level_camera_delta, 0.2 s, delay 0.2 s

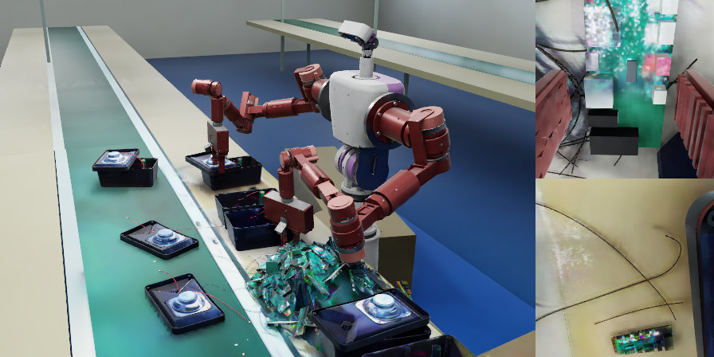R -189 734 2153, -1 100 0, -31 0 95, 92. L 72 834 1692, 8 98 17, -76 -5 65, 43. Camera 874, 0 34 94, 100 0 0

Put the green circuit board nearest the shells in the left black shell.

R500500500500500500500 L500504500500500500457
